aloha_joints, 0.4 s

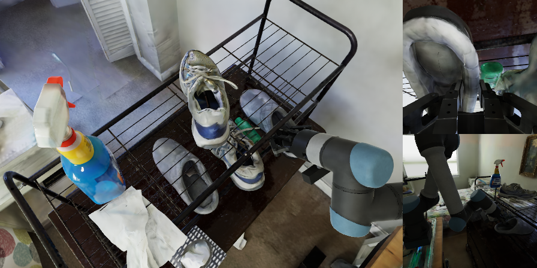R joints -215 -61 133 -204 -71 160, 576 -143 209, 70 -10 -71, 14 99 0, 21. Camera 460 238 866, 34 -30 -89, -65 -76 1
[-3.753, -1.068, 2.329, -3.557, -1.244, 2.798, 0.24]

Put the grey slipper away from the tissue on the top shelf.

[-3.770, -1.130, 2.370, -3.533, -1.232, 2.785, 0.00]
